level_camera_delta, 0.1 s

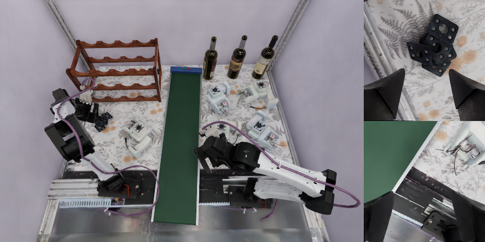R 122 808 272, -29 83 48, 85 0 53, 87. L -476 906 523, 17 84 51, 96 -1 -29, 69. Camera 987, 0 88 48, 100 0 0

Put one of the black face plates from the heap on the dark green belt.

R500500500500500500500 L527514528489533508499
